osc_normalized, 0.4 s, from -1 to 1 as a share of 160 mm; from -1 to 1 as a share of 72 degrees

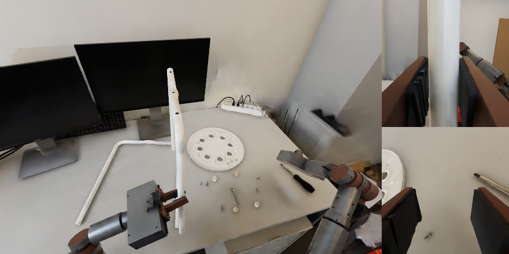R 643 -423 133, 71 0 -71, -31 -90 -32, 38. L 393 18 294, 29 -92 26, -96 -29 7, 19. Base. Head 0 42. Camera 152 -2 761, 75 -1 -67, 0 -100 1

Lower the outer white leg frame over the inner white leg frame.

[0.000, 0.000, 0.000, 0.000, 0.000, 0.000, -0.04, -0.149, 0.066, -0.018, -0.023, -0.018, -0.048, 1.00, 0.000, 0.000, 0.000, 0.000, 0.000]
